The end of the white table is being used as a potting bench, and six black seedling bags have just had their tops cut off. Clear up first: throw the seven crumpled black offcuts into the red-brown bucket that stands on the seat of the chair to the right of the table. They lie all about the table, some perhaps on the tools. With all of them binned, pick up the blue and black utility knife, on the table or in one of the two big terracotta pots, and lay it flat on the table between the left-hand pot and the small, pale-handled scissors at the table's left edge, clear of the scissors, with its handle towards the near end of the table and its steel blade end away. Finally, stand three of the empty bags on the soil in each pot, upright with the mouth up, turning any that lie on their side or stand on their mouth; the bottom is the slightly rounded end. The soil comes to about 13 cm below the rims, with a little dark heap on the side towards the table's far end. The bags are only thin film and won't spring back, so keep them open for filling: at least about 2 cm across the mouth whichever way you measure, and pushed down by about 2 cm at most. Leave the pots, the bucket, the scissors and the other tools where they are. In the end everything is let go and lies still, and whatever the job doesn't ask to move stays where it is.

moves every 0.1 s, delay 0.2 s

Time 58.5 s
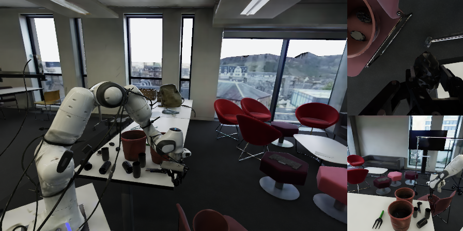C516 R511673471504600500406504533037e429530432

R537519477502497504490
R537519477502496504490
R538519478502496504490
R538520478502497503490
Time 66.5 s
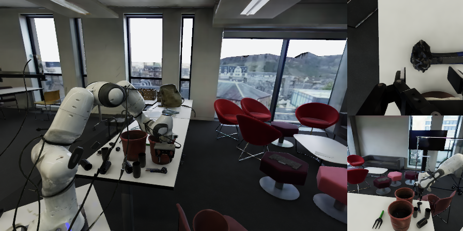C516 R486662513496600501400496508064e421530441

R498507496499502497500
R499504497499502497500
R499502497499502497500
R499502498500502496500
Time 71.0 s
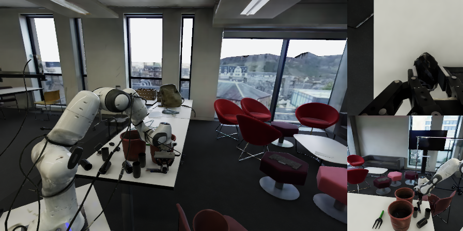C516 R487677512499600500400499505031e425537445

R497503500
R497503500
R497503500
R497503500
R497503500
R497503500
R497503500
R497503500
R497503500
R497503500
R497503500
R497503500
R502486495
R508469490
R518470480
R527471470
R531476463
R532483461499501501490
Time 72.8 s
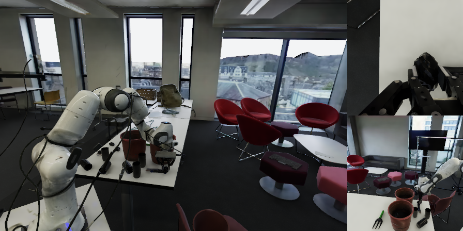C516 R491674509499600500400499506031e426536443

R532489461
R531492463
R531495464499501500490
R532499465
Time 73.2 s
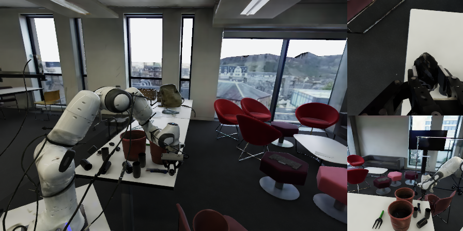C516 R502673498499600500400499507031e430536439

R534501466
R536503467500501500490
R537504467
R538504467
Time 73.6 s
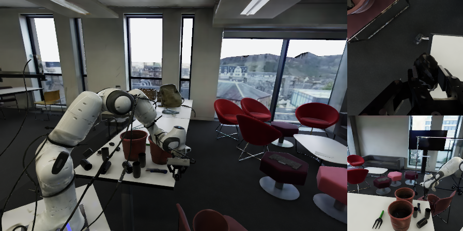C516 R511676488498600500400498508031e435538435

R538505468499501499490
R538506468
R537506469
R537507469
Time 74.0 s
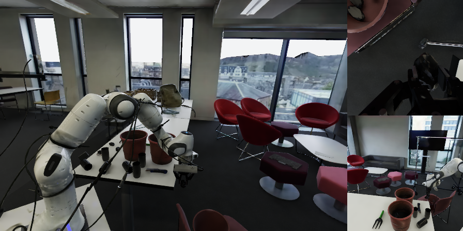C516 R521680477498600500400498509031e441542432

R538507468500501499490
R538506468
R539507468
R539507468
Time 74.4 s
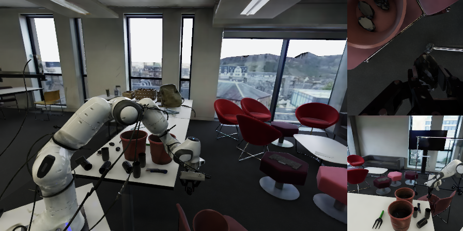C516 R530685467498600501401498510031e446547429

R538507469499501499490
R537508469
R537509469
R537509469
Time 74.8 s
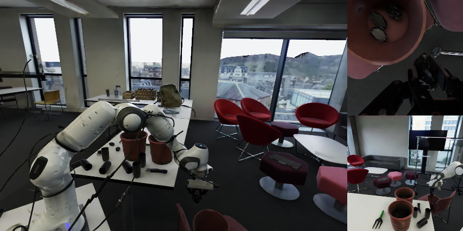C516 R540691457499600501401498512031e452553425

R537511469
R537513470498500500490
R536513472
R528508481
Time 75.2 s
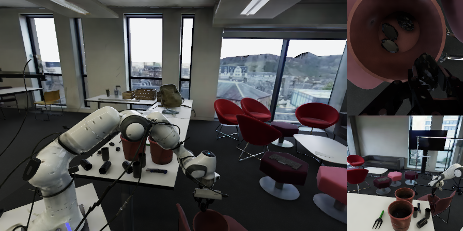C516 R548697448498600501401498512031e457561422

R523509487
R518509493
R515509495
R514508495499500500490
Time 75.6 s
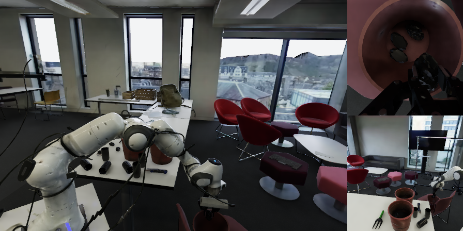C516 R554703442498600501401498513031e460569419

R513505495
R513501495
R512498496
R511496497
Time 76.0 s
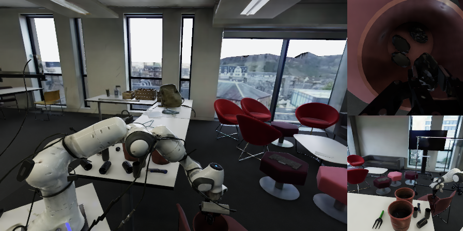C516 R555709441498600501401498514031e462575419

R510494498
R508494499498499499533
R507495499498499499533
R507493500498499499533
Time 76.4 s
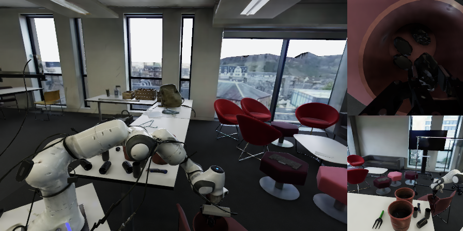C516 R556712440498600501401498514031e462578418

R508490500498499499524
R508488500499499499515
R508487500499499499505
R508487500
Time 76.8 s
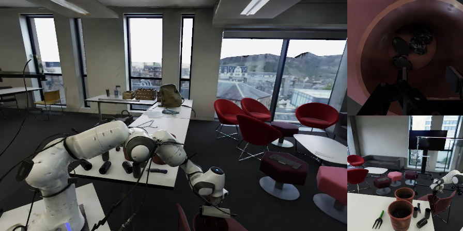C516 R556713440498600501401498514064e462579418

R507487500
R506489499
R502491498
R500494498
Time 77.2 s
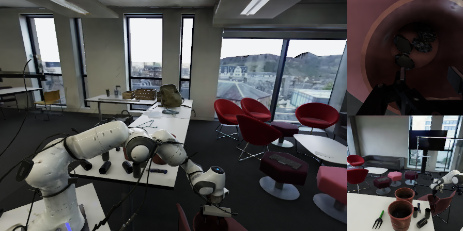C516 R558712440499600501401499513064e462579418

R498496499
R497497500
R497498501
R497499500
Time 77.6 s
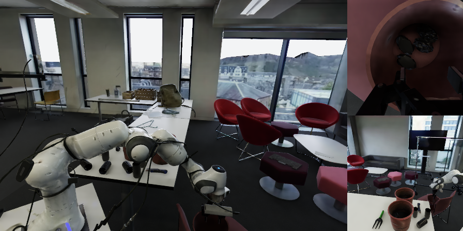C516 R559710440499600501401499513064e462579418

R497499499
R498500499
R498500499
hold
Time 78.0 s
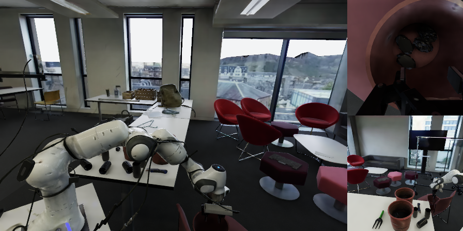C516 R559710440499600500401499513064e462579419

hold
hold
hold
hold
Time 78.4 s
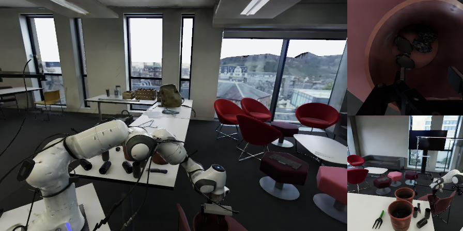C516 R558710440499600500401499513064e462578419

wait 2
R495480504
R489460507
R474449516501501499500
R460445524502502499500
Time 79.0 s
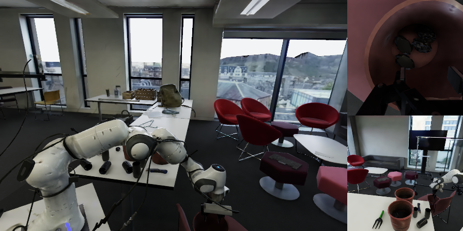C516 R558707440499600500401499513064e461574419

R451453526502503499500
R448463525502504499500
R450471523502504499500
R453476521503504499500
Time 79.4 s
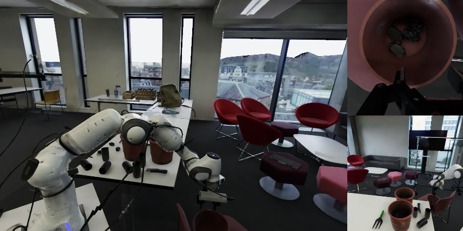C516 R548693448499600502401499513064e456559422

R455477521503503498500
R457477522503503498500
R457477523503503498500
R457477525503503498500
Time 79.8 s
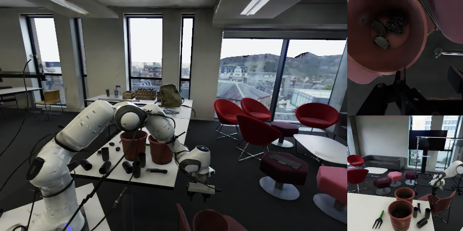C516 R535687454499600504401498515064e449547424

R457478525503503497500
R458479526503503497500
R458479526503504497500
R460480527503504497500
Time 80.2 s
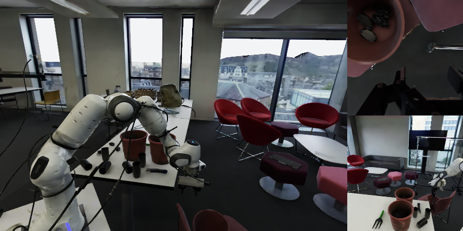C516 R523681461500600506401499517064e442538425

R461480528503504497500
R462480529503503497500
R463481530503503497500
R463481531503504497500
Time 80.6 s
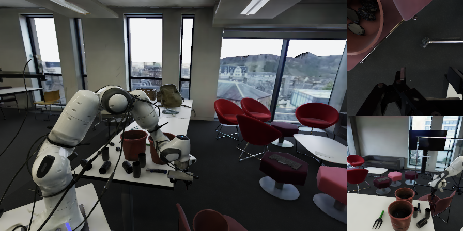C516 R511676469501600508402499519064e434531426

R464481532503504497500
R464482533504504497500
R465482533504504497500
R465482533504504497500
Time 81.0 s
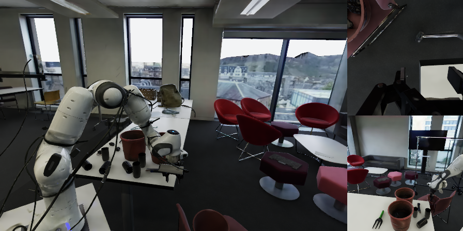C516 R498671478502599510402500522064e426526427

R466482533503504497500
R466482534503504497500
R466481534503503497500
R466482534503503497500
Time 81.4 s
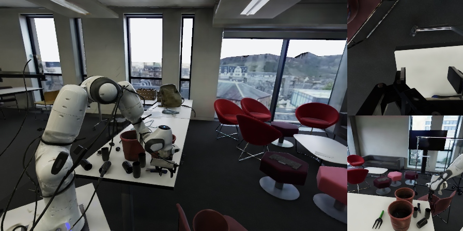C516 R488668486503599512403500524064e420522428

R466482533503503496500
R466482533503503496500
R467482532503503496500
R467482531503503496500
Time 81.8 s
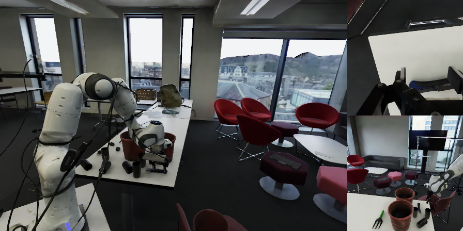C516 R477663495505599514404501527064e414519429

R468483531503503496500
R468483531503503496500
R467484530503503496500
R466484529503503496500
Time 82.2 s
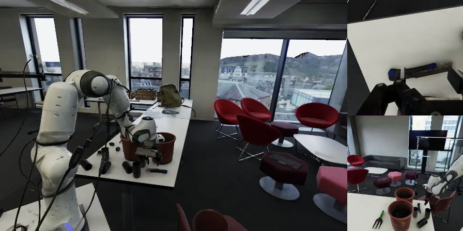C516 R465659504506599516404501530064e408517429

R466485528503503496500
R464486527503502496500
R463488526504502496500
R462489525504502496500
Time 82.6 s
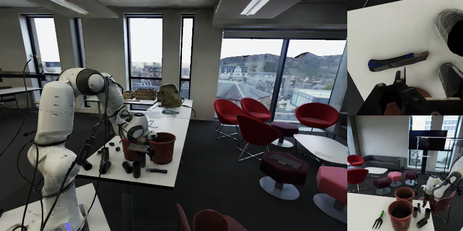C516 R453656512508598517405502532064e402515428

R461490524504502496500
R461491523503502496500
R460492523504502496500
R460492524504502496500
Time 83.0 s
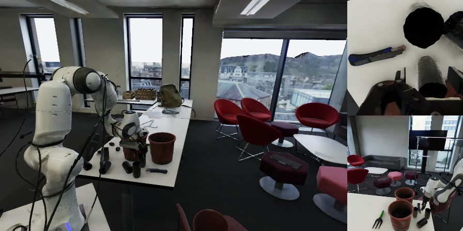C516 R440654518511598519406504534064e397514428

R459493524504502496500
R459493525504502496500
R459494525504502496500
R459494526504501496500
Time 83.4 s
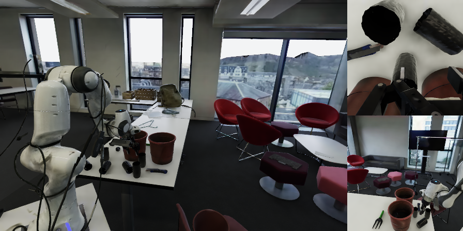C516 R427652524514597521407505535064e393514428

R459494527504501496500
R460494529504501496500
R460494531504502496500
R461495532504502496500
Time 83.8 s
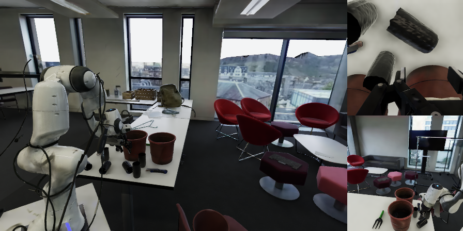C516 R413651528516596523407507536064e389514429

R462497533503502496500
R463499535502501495500
R464500537502501495500
R465501541502501495500
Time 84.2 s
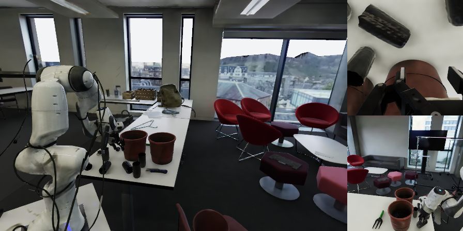C516 R400649534518595527408507538064e386514431

R467502544502501495500
R468503546501501495500
R469505549501500495500
R470507552501499496500
